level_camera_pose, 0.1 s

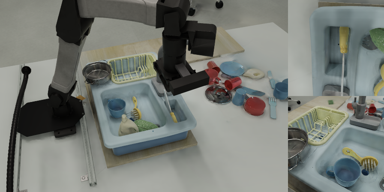R 69 514 620, 8 99 11, -94 11 -33, 32. Camera 701, 0 68 73, 100 0 0
R517628405508599511406511467032

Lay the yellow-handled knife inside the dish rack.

R517631405506599514406510467032
